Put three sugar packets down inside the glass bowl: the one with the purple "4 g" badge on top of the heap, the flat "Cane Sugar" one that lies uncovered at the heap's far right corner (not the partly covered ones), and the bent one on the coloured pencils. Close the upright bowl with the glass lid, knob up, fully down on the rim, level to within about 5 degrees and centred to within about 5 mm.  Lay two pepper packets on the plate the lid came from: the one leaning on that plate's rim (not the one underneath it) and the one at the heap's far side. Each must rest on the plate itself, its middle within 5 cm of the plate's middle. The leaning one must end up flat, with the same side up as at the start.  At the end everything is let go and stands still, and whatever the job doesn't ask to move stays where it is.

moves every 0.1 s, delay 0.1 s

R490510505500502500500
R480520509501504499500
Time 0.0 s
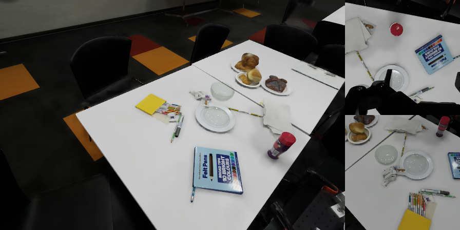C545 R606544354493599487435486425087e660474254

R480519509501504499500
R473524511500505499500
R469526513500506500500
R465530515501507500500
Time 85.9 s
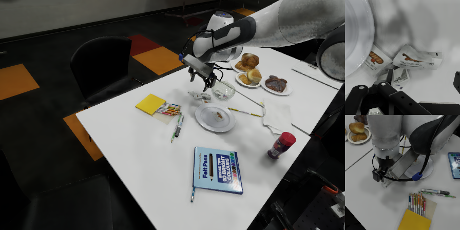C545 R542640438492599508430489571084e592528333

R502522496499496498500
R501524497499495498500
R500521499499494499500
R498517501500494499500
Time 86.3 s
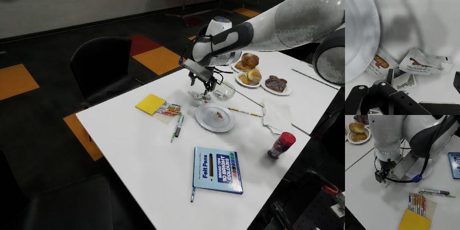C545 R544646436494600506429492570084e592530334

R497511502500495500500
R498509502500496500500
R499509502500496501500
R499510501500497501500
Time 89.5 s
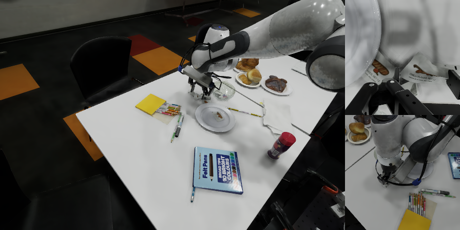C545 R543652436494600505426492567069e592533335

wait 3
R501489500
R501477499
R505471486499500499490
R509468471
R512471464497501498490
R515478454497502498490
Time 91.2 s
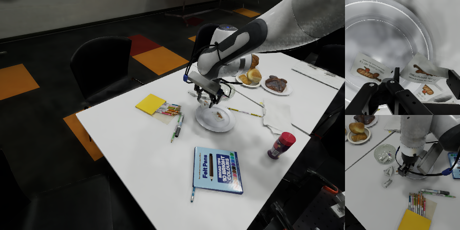C545 R549645410499600502428498569069e590511321

R513498467
R513502471499500499490
R511502474
R508501478
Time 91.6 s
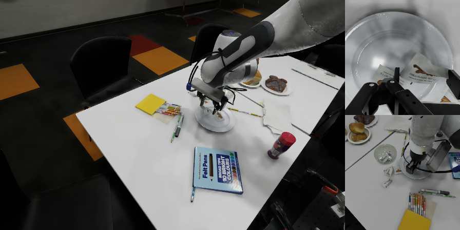C545 R552647402500600501428499569069e590508318

R505499481
R504498484
R502495487
R501497490
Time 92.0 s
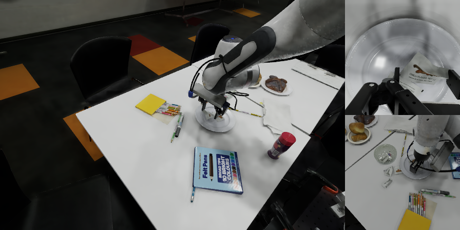C545 R554649398501600501428500569069e590507317

R500499493
R499501494
R498501494
R497500495
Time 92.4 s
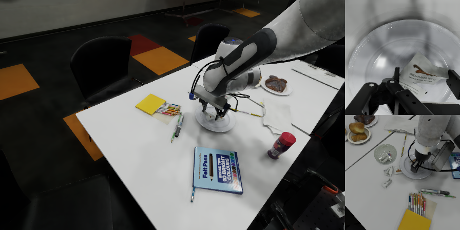C545 R554650397502600501428500569069e590507317

R497500496
R497499497
R497499497
R497499497498501502514
R498499497498501502510
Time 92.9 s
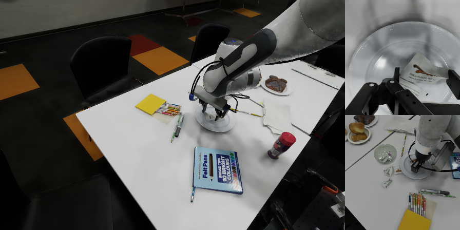C545 R554650397501600501428500570069e590507317

R499498498499500502510
R500498499
R500497500
R500497499
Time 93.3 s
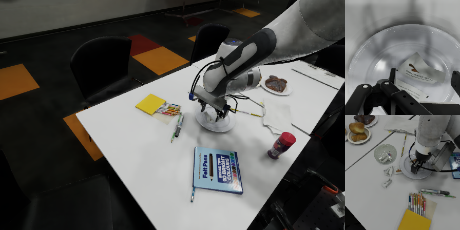C545 R554650397500600500429500570079e590507317

R500497499
R500498498
hold
hold
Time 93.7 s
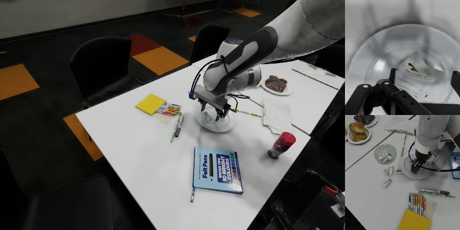C545 R553649396499600500428499570079e591506317

hold
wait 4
R500487501
R500474501
R500455500
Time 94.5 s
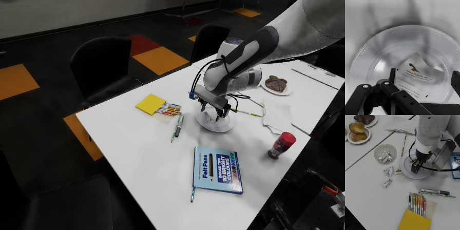C545 R553648397498600501428498570079e592504316

R503440499
R505429496498500497500
R506424494498501497500
R507445493499501497500
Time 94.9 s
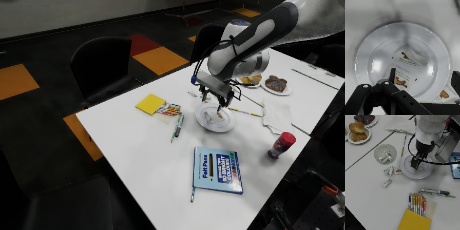C545 R552630398497600501428497569079e596497312

R508468493499502496500
R509490493499502496500
R509501495499502495500
R508504497499502495500
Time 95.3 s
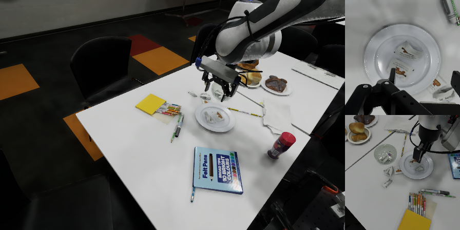C545 R552621397496600500428497569079e600491308

R506502499500501495500
R504501501500501496500
R502501502
R501501503
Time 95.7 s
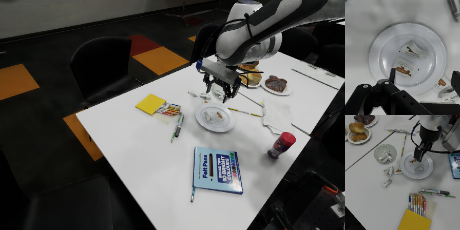C545 R554622396499600500428499570079e600491308

R500501503
R499501504
R498501503
R497501503
